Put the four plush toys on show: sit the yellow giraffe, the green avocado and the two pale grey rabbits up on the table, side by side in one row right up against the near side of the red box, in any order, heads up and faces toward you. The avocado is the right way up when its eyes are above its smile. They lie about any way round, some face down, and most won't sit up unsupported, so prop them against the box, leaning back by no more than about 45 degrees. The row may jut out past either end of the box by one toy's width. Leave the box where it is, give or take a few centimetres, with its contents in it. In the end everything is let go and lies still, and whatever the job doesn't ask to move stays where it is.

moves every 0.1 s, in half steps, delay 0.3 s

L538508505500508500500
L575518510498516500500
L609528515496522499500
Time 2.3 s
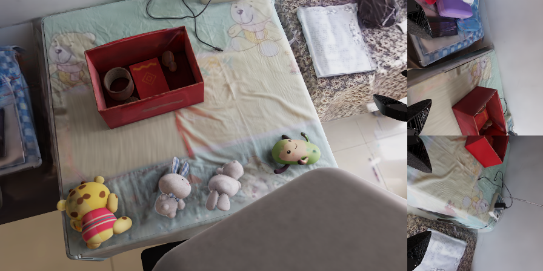C572 R597661330451558565580501560093e588655224 L381663279509557582599501488093e437653179

L623530517496526499500e522492459
L639532520496530499500e517488454
L645536518496532501500
L653536519496532501500
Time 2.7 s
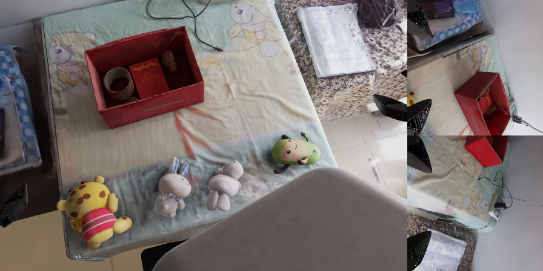C572 R597661330451558565580501560093e588655224 L397666281519558579597500477093e441653176

L653536519496532499500
L655534519496532499500e483490482
L653536519496532499500e469490492
L654536515496534501500
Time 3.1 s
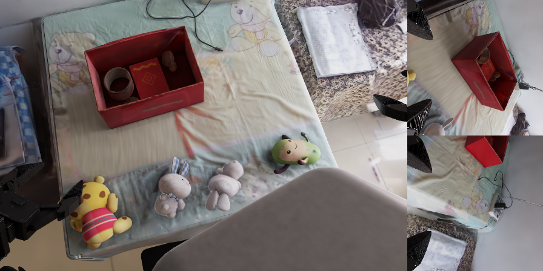C572 R597661330451558565580501560093e588655224 L422672285532560573591500459093e444652170

L654536517496534499500
L651534521496532499500
L649536520496532499500
L653534519496532499500
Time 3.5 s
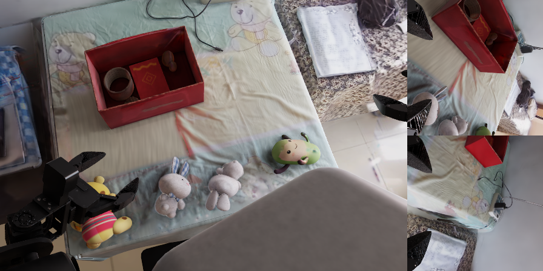C572 R597661330451558565580501560093e588655224 L452679289547562563580499440093e441651169

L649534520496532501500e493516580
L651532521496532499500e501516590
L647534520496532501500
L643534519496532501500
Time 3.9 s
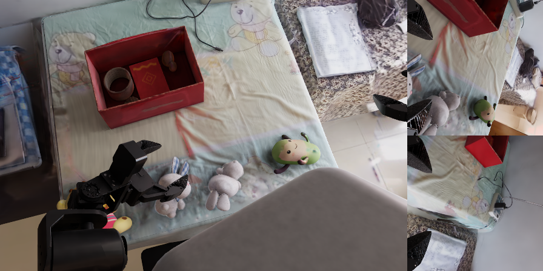C572 R597661330451558565580501560093e588655224 L486687293561563547563496423093e440654182

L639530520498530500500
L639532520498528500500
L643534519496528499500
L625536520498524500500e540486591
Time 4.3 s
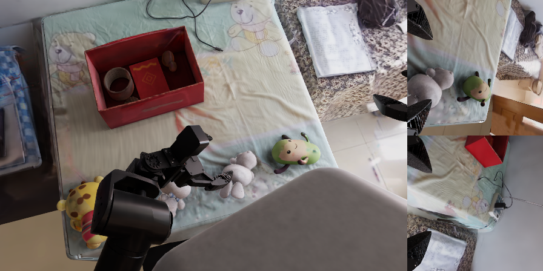C572 R597661330451558565580501560093e588655224 L514694297570564531545494411093e444657199

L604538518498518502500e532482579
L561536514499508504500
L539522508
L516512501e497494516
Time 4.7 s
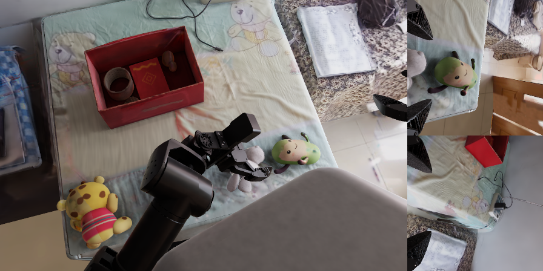C572 R597661330451558565580501560093e588655224 L541701301575564517529492405093e453656215

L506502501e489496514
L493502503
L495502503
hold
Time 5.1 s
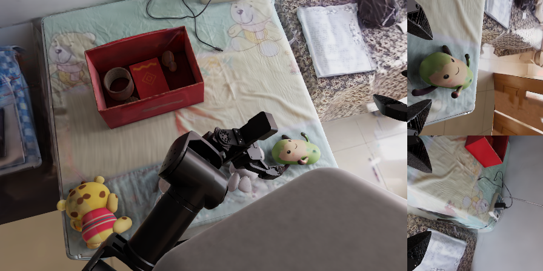C572 R597661330451558565580501560093e588655224 L548705302575564515527491404093e456654221

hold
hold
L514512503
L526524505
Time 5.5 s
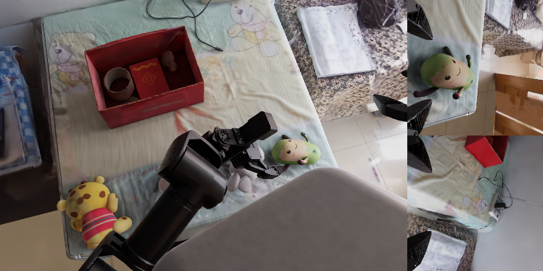C572 R597661330451558565580501560093e588655224 L548705302575565515527492404093e455654222

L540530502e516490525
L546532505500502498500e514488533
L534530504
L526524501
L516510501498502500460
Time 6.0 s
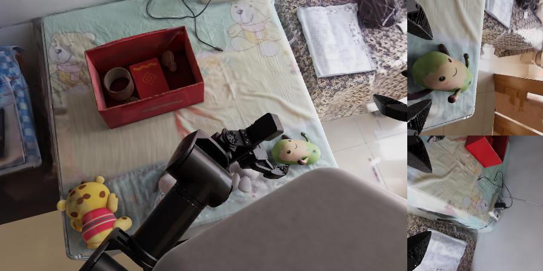C572 R597661330451558565580501560093e588655224 L553710303575564516527492404093e457653224

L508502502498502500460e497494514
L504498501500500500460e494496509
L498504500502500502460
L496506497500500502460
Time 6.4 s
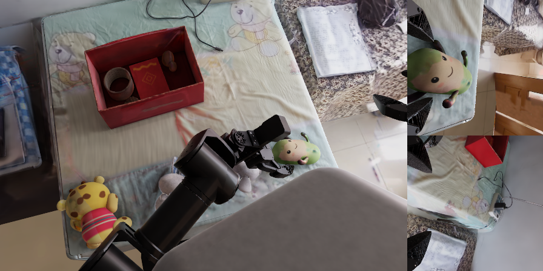C572 R597661330451558565580501560093e588655224 L558713303575564514526491404079e460652227

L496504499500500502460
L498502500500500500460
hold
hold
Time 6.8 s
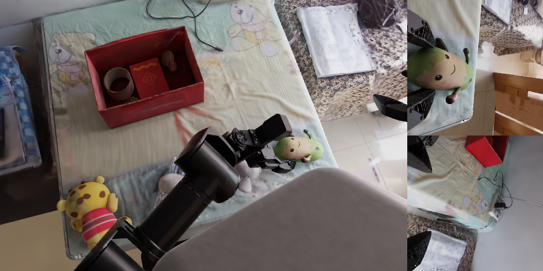C572 R597661330451558565580501560093e588655224 L558713304575564515526492404066e459651229

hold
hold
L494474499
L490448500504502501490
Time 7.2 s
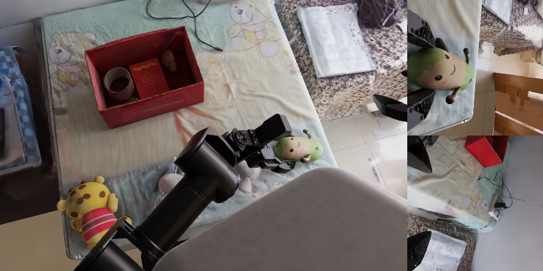C572 R597661330451558565580501560093e588655224 L558713304575564515526492404066e459652228

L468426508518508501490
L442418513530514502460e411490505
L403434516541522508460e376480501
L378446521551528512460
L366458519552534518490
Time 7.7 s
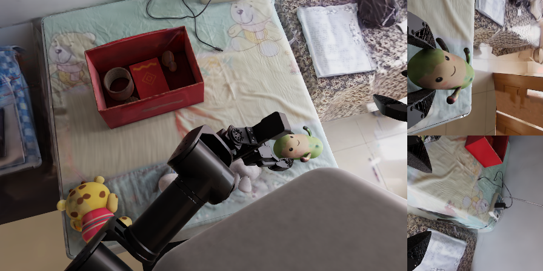C572 R597661330451558565580501560093e588655224 L553704304575564516522499402063e452651228

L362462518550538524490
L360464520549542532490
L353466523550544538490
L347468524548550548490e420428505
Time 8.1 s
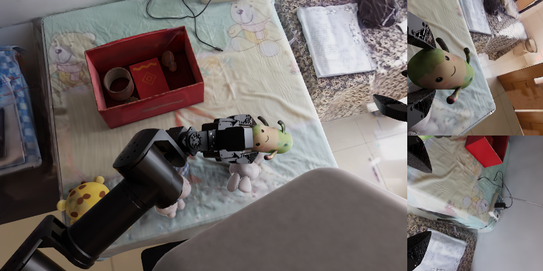C572 R597661330451558565580501560093e588655224 L532695307574564522503529404063e429646227

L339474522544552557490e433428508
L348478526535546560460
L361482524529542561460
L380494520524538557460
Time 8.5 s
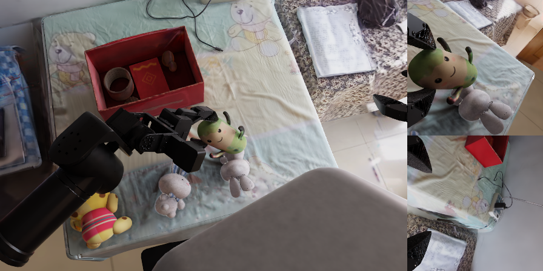C572 R597661330451558565580501560093e588655224 L503689310563575522461555426061e409632227

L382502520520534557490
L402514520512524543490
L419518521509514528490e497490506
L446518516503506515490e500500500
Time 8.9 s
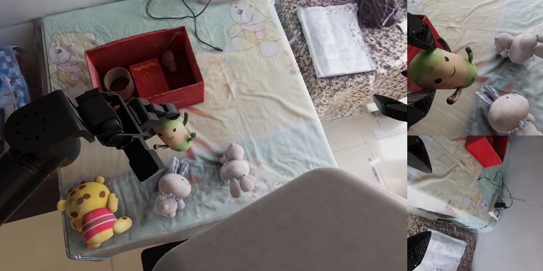C572 R597661330451558565580501560093e588655224 L471687314530592526417538460061e400619230

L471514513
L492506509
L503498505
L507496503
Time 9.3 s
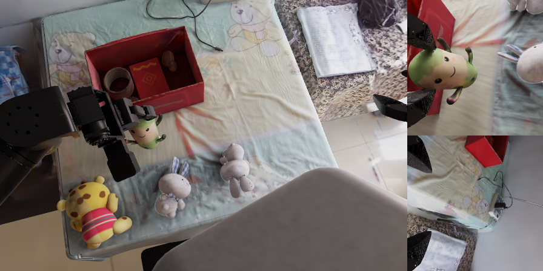C572 R597661330451558565580501560093e588655224 L455691317514595528408523469061e399616232

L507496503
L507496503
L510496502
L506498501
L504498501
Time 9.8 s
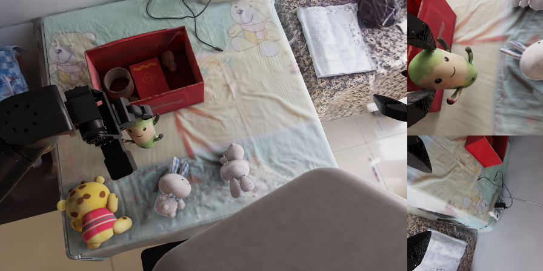C572 R597661330451558565580501560093e588655224 L454692318514595528408523469061e399616232

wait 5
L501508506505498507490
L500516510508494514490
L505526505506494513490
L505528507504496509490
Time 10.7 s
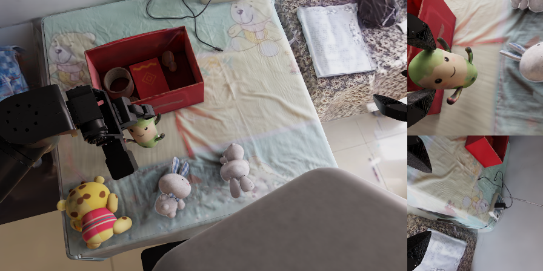C572 R597661330451558565580501560093e588655224 L455691319514595529408523469060e400616232

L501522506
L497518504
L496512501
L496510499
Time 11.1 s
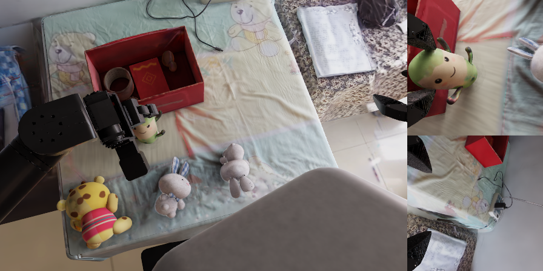C572 R597661330451558565580501560093e588655224 L455695321505594534407517467060e402619233

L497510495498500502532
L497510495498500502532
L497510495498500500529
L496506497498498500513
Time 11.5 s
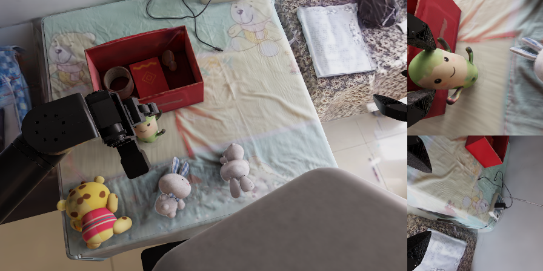C572 R597661330451558565580501560093e588655224 L455695322505594535407517467061e402619233

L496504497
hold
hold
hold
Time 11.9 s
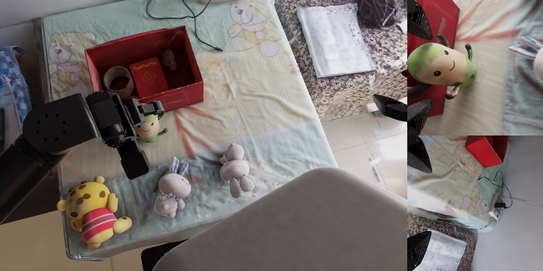C572 R597661330451558565580501560093e588655224 L455696322505594534407517467092e403619233

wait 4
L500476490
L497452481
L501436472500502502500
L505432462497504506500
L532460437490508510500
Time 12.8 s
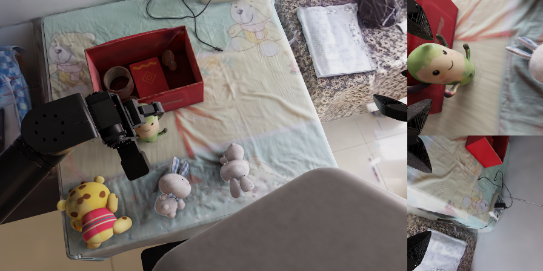C572 R597661330451558565580501560093e588655224 L455694320505594533407516466092e402619233

L552488418485510515500
L576516401478516518500
L583528396476518518500
L581536397476516518500
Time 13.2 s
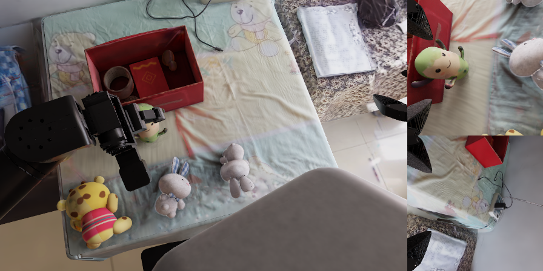C572 R597661330451558565580501560093e588655224 L456685312501596528406510467092e399616231

L578538399476516518500
L562546418479514514500
L547554438486510510500e536512527
L517546467493504507500e514492523
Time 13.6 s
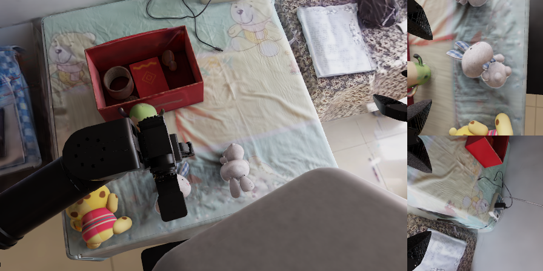C572 R597661330451558565580501560093e588655224 L472691289487599511403489477092e408623237

L502532490
L495516503
L500504502
hold
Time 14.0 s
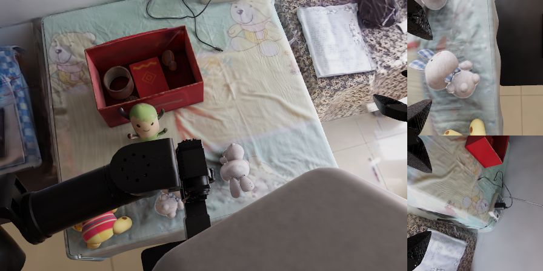C572 R597661330451558565580501560093e588655224 L480699278481598502403482484092e415627241

hold
L497518504
L495536503
L492554500
L492560500502502500500e500498502
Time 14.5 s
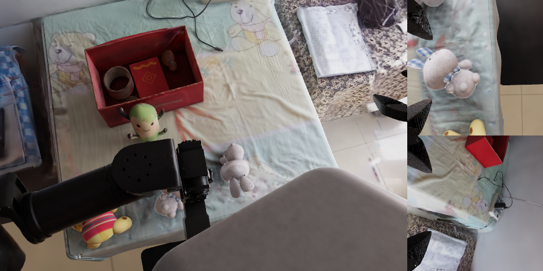C572 R597661330451558565580501560093e588655224 L479702278481598503403481484092e415627241

L492548498e497492506
L490534500
L495516503502500500460
L498504502500500498460
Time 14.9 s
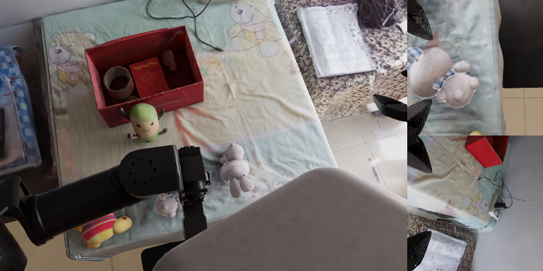C572 R597661330451558565580501560093e588655224 L479711279482598503403482484092e415628241

L500500500500500498460
L498500500500500500460
L498502500500500500460
L498502500500500500460
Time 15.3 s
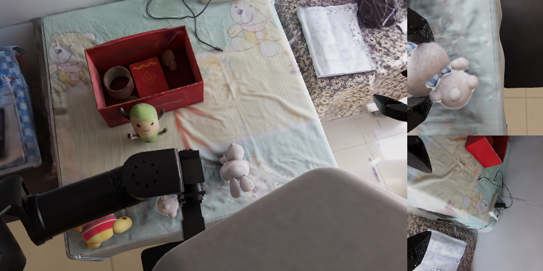C572 R597661330451558565580501560093e588655224 L477715279481598504403482484070e415627241

L498500500500500500460
hold
hold
hold
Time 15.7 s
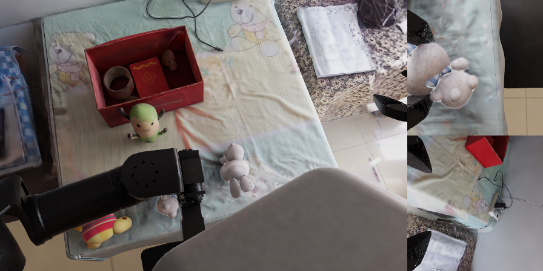C572 R597661330451558565580501560093e588655224 L477715279481598504403482484065e415627241

hold
L502478502
L503454505503500496490
L522438535516504481490
L533434559526508468490
L550444589540512451490
L565454608551514436490
L562462612554514431490
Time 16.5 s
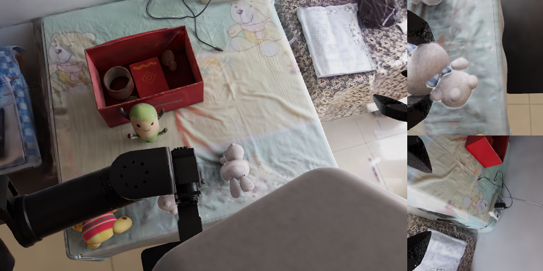C572 R597661330451558565580501560093e588655224 L480707282490599510401492486065e411624239

L563466608554514431490
L555476606549512436490
L552486600544512441490
L545502584530508459490
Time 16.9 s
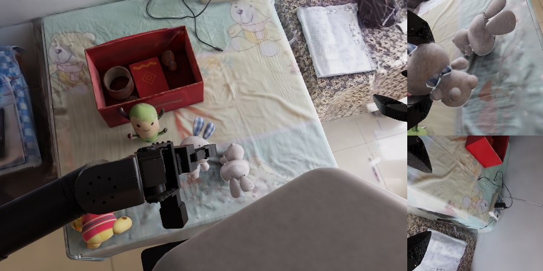C572 R597661330451558565580501560093e588655224 L496697304538581544409541504065e403622231

L540514567517504475490
L531512549509500487490
L520512532
L511504516
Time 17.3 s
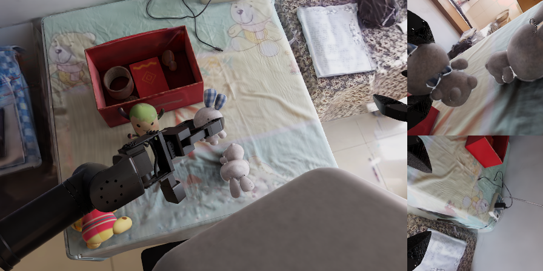C572 R597661330451558565580501560093e588655224 L506694323567547557430567526065e406628229

L507496507
L503494505
L504494503
L506494503
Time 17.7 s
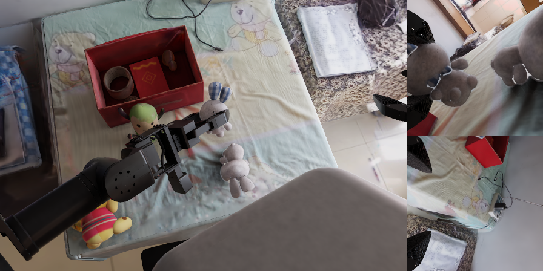C572 R597661330451558565580501560093e588655224 L509697328568544559432569526065e412631232

L505494505
L504494503
L502496502
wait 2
L496506509498504500490
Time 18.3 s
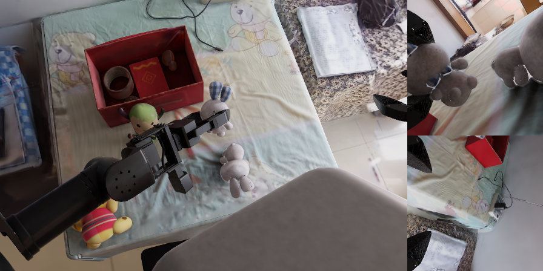C572 R597661330451558565580501560093e588655224 L509696328568544559433569527065e412631233

L492512519496506501490
L489516526
L491516527498502502490
L495516515
L496510511
L500508502
